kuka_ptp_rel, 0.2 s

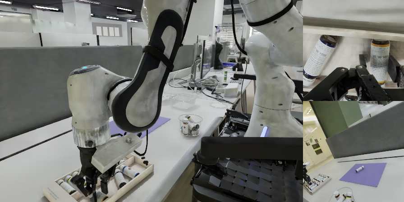R joints 51 39 0 -114 -2 153 55, 372 462 20, 0 -2 -100, 6 100 -2, 36. Camera 20 758 417, 50 -82 -28, -85 -52 0

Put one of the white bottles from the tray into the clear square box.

PTP_REL {A1 0.11, A2 0.11, A3 -0.09, A4 0.43, A5 0.10, A6 -0.72, A7 0.34}
GRIP(36.1)
